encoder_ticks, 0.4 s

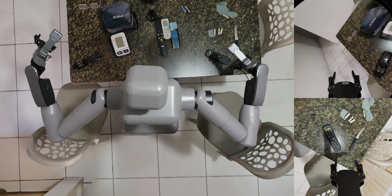R joints -72 49 70 -122 -1 39 67, 227 -516 118, 31 -9 -95, 62 -74 28, 70. L joints 64 50 -81 -123 -4 36 -61, 306 553 254, 64 20 -74, -46 -68 -58, 69. Camera -3 -1 1400, 1 2 -100, 1 -100 -2
1232,2600,2848,656,2033,2495,2811,70,2773,2616,1121,653,2000,2457,1349,69

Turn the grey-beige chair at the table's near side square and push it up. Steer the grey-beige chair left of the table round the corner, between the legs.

1258,2418,2916,656,2058,2463,2755,70,2701,2530,1043,651,1980,2482,1455,70
